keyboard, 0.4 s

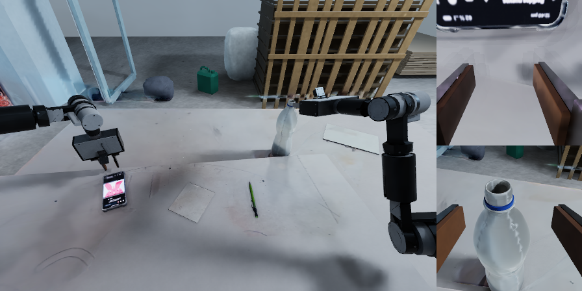R 309 359 679, -22 42 88, 97 0 24, 56. L -426 588 591, -4 99 12, -93 0 -37, 38. Base. Head 0 39. Camera 621, 0 63 77, 100 0 0

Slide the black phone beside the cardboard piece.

R> x1 L> f4 w1 x1
